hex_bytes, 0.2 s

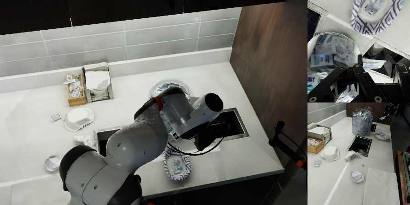R 108 1103 747, -25 93 26, -74 -1 -67, 41. Camera 1322, 0 77 64, 100 0 0

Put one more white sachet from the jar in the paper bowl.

8B882B8B683180887BF97
